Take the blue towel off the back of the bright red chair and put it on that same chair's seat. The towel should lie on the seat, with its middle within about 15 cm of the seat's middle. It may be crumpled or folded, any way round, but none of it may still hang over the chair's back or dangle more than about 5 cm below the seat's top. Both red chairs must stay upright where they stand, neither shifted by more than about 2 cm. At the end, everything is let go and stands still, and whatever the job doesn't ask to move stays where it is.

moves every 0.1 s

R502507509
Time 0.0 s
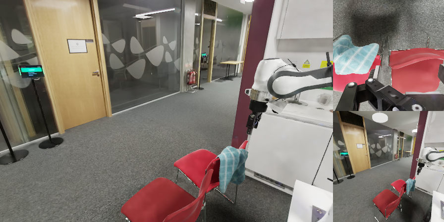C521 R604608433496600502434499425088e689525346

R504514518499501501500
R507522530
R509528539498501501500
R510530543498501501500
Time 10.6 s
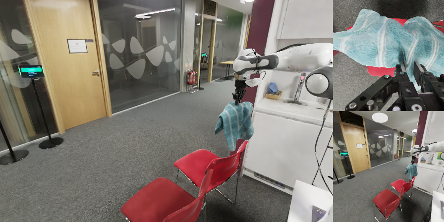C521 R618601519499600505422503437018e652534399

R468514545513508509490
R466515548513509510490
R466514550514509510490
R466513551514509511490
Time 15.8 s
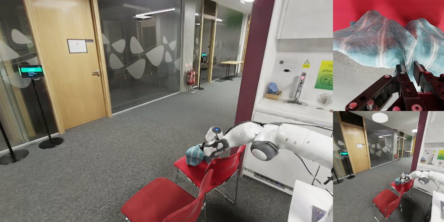C521 R578717554492586551402502482017e624614427

R506530486487500499490
R504531487487499500490
R504532489488499500490
R506533491489499500490
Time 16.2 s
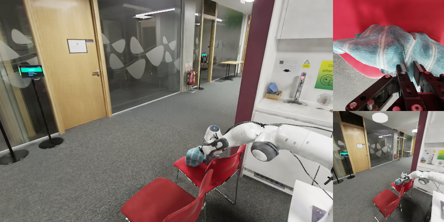C521 R578721550495591541402503483016e625616427

R505531492492498501490
R505531493494498502490
R505531492496498502537
R505530491496499502537
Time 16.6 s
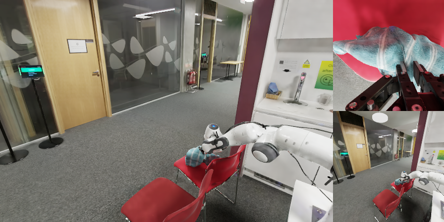C521 R579722550496593537402503483021e627618428

R504530491497499502540
R503527492498499502540
R505505498499499502540e507494506
R506482503499500502540e503473507
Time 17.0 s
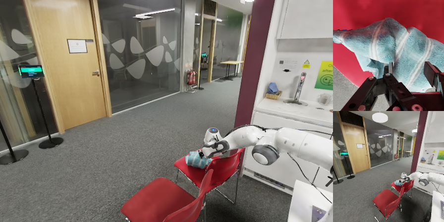C521 R579729546496594534402503481056e628620428

R507455504499501502536
R509437501497503502527
R510425493495503501519
R511421485494503500510
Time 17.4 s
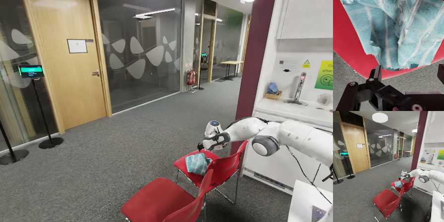C521 R579714551494593535401500483087e628609429

R513421478492502499500
R514423473491502498500
R515427471491502498500
R516429472492502498500
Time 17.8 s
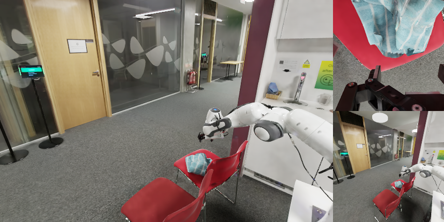C521 R579691549495595531401499486088e627590427

R517442475493502498500
R517453477494501498500
R516473480495501498500
R514487483496500498500
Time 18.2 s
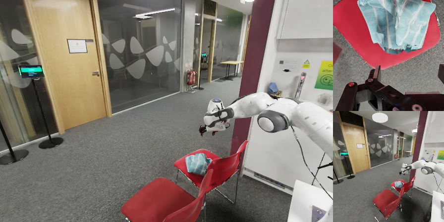C521 R580678546496596527401499487088e627579425

R513496485497500498500
R511499488
R510499489
R509497490
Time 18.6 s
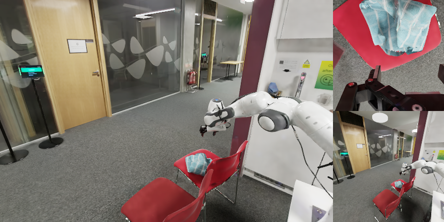C521 R581678545496596526401500487088e627578424

R509497491
R508498492
R506501494
R504503496
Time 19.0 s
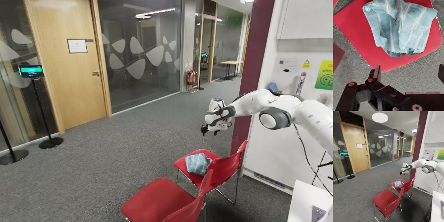C521 R583676543497597525401501487088e628574423

R501503499
R499503501
R498501502
R498501503
R498500503
R499500503
R499500503
R499500503
R499501503
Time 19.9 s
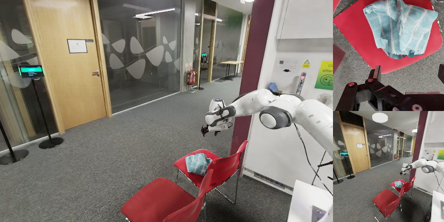C521 R584677542497597525401501487088e628574423

R499501503
R499501503
R499501502
R499501502
R499501502
R499501502
R499501502
R499501502
R499501502
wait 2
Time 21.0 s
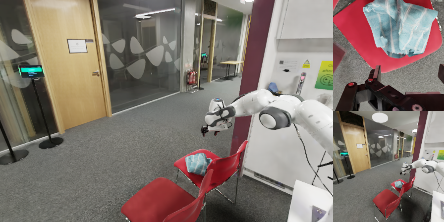C521 R583677543497597525401501487088e628574423

hold
hold
hold
hold
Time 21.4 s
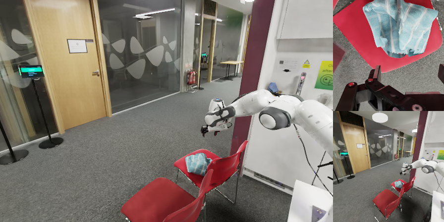C521 R583677543497597525401501487088e628575423

done
